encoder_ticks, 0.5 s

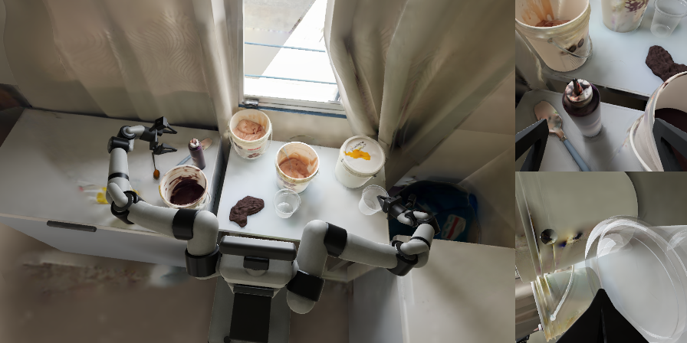R joints -14 81 -28 -63 129 55 -33, 397 -507 141, 73 46 -50, -42 -27 -87, 0. L joints -42 67 -31 -62 42 -14 -91, 482 391 292, 19 -79 -58, -97 -23 0, 85. Camera -164 -1 1346, 46 3 -89, 11 -99 2
1886,2973,1735,1335,3517,2673,1677,0,1569,2811,1699,1338,2530,1892,1013,85

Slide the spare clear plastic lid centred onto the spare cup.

1888,2935,1760,1363,3484,2681,1681,0,1569,2811,1699,1338,2530,1892,1013,86
